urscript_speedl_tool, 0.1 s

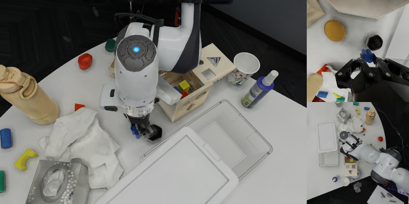R -46 635 225, -5 100 -6, 67 -1 -74, 36. Camera 704, 0 89 45, 100 0 0

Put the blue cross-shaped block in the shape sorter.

speedl(in_tool([0.162, -0.022, -0.221, 0.03, -0.02, 0.12]), a=5)
rq_move(255)
